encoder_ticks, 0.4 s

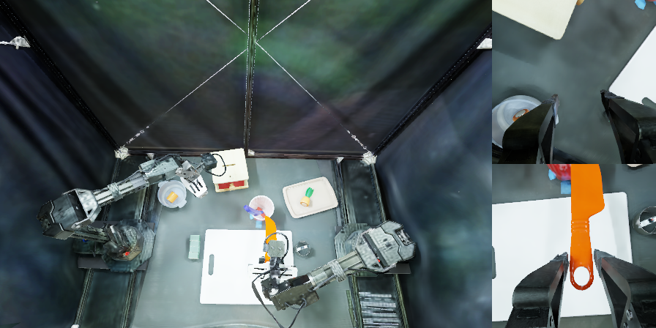R joints 24 13 -1 -31 92 121, -61 -83 180, 56 1 -83, -3 -100 -4, 24. L joints 37 -7 21 -7 63 0, 190 175 168, 3 -24 -97, -78 -61 13, 46. Camera -165 8 1134, 44 -1 -90, 2 -100 2
2319,2194,2039,1698,3094,3424,24,2464,1964,2289,1965,2762,2044,46

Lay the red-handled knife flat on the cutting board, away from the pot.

2414,2286,2078,1630,3087,3528,0,2414,2091,2090,1907,2899,2080,46
